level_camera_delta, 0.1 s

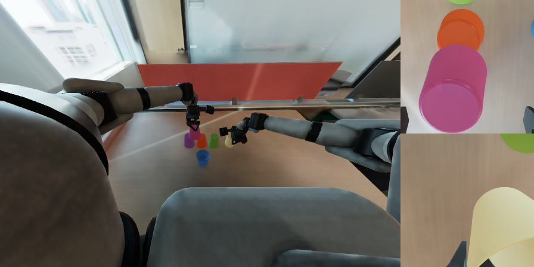R 194 519 420, -15 99 6, 0 -6 100, 5. L -28 428 485, 12 99 2, -1 2 -100, 83. Base. Camera 628, 0 72 69, 100 0 0

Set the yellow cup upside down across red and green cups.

R489495489499500516495 L498500485500500484501
